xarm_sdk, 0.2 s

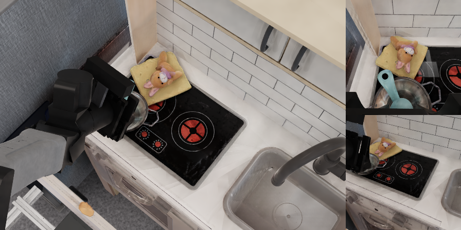R 333 100 29, 79 0 -61, 0 -100 0, 47. Camera 104 -218 854, 32 26 -91, 62 -78 0
arm.set_servo_cartesian([333.1, 100.1, 29.3, -179.6, -52.3, -0.6])
arm.set_gripper_position(537)

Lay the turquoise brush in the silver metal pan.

arm.set_servo_cartesian([331.4, 99.9, 32.9, -179.5, -52.3, -0.6])
arm.set_gripper_position(544)
